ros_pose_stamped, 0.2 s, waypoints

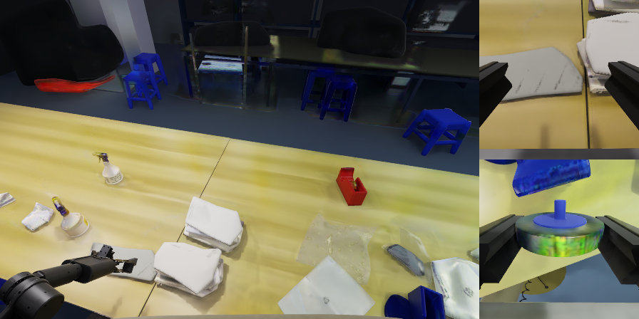R 218 -552 116, -5 9 -99, -69 -72 -3, 59. L 493 406 188, 57 -15 -81, -26 -97 0, 78. Base. Camera 118 1 962, 75 0 -66, -1 -100 -1
right_pose: {position: {x: 0.2180, y: -0.5521, z: 0.1159}, orientation: {x: -0.927, y: 0.371, z: 0.040, w: 0.030}}
right_gripper: {position: 0.0595}
left_pose: {position: {x: 0.4930, y: 0.4062, z: 0.1876}, orientation: {x: 0.943, y: -0.126, z: 0.307, w: 0.040}}
left_gripper: {position: 0.0776}
base: {forward: 0.0000, left: 0.0000, turn_left: 0.000}

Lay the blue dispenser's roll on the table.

right_pose: {position: {x: 0.2000, y: -0.5508, z: 0.0863}, orientation: {x: -0.960, y: 0.279, z: 0.021, w: 0.018}}
right_gripper: {position: 0.0533}
left_pose: {position: {x: 0.4928, y: 0.4063, z: 0.1874}, orientation: {x: 0.943, y: -0.126, z: 0.306, w: 0.040}}
